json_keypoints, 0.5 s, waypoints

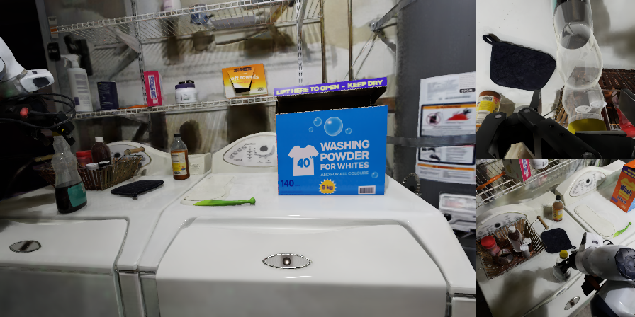R 342 441 199, 45 34 -83, -60 80 0, 76. Camera 185 -467 250, 69 71 -17, 71 -70 -7
{"arm": {"points": [287.7, 401.1, 298.4, 370.9, 402.9, 199.5, 313.2, 479.8, 199.2]}}

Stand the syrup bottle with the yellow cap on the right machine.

{"arm": {"points": [287.9, 402.2, 298.4, 372.1, 405.8, 200.5, 313.8, 482.1, 200.2]}}
